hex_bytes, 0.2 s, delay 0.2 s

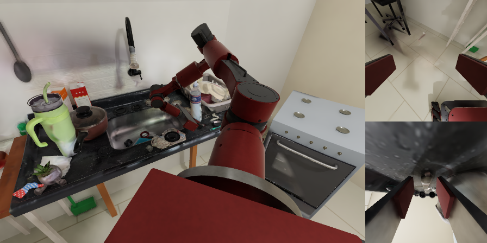R 94 586 754, 71 65 28, -37 1 93, 33. L -557 736 -292, -70 65 28, 36 -2 93, 92. Base. Head -69 37. Camera 606, 1 60 80, 100 -1 0

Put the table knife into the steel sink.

8078008058017FB811A6680080080080080080000C800800800800800
